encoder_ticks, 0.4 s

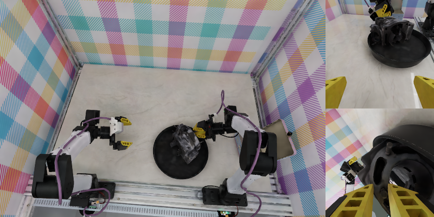R joints -3 101 56 -49 -66 27, 284 -164 107, 1 91 -42, -52 -35 -78, 18. L joints 1 77 34 -21 68 63, 243 152 132, 16 -92 -35, -98 -17 1, 92. Camera -90 -10 1000, 48 1 -88, 5 -100 1
2016,3198,2685,1491,1301,2351,18,2055,2927,2438,1804,2823,2763,92

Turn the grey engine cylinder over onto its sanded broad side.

2015,3219,2701,1471,1306,2337,17,2055,2927,2438,1804,2823,2763,93
